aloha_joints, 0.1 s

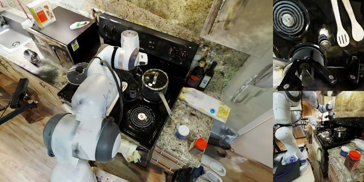R joints 5 14 -1 -97 0 112 29, 636 45 221, 0 0 -100, 40 91 0, 79. Camera 73 -178 990, 53 19 -82, 32 -95 -1
[0.090, 0.249, -0.020, -1.691, 0.007, 1.956, 0.508, 0.90]

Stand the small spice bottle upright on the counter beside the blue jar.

[0.091, 0.262, -0.021, -1.729, 0.009, 2.006, 0.507, 0.90]
